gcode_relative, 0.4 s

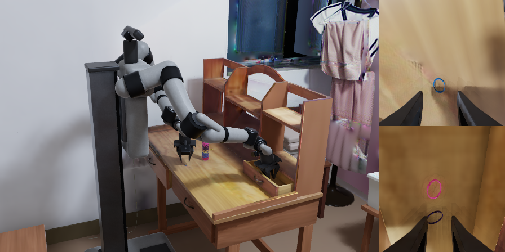R 495 -338 24, 25 0 -97, 97 -1 25, 24. L 218 -28 28, 1 1 -100, -94 35 -1, 33. Camera -432 -1626 831, 36 87 -34, 92 -39 0

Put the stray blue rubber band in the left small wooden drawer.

T2 G91 G1 X0.7 Y-0.6 Z-3.0 A0.0 B0.0 C0.0 S33.7
